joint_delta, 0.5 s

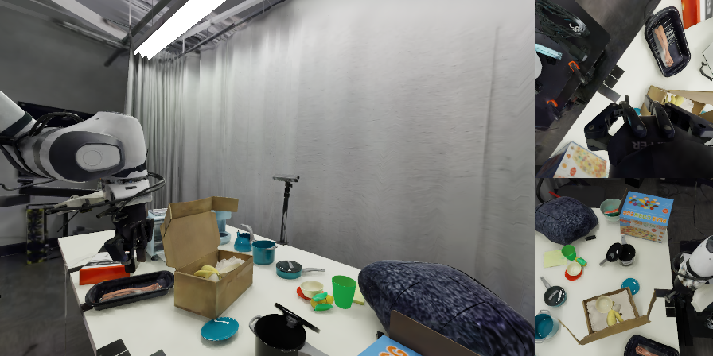R joints 21 -32 5 -162 7 140 72, 343 175 204, 13 11 -98, 76 63 17, 38. Camera 182 -407 444, 72 69 -4, 69 -72 4

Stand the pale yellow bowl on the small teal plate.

R438454415537501395436507
